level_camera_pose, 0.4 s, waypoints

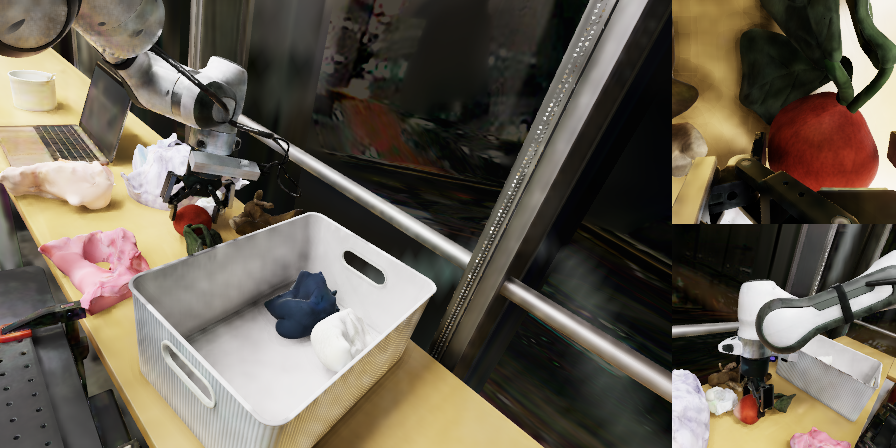R -214 495 787, -11 98 -17, -84 -18 -51, 88. Camera 538, 11 48 87, 98 -22 0
R447624447489598483416482449088

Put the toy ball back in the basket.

R447625450490599486416484449048
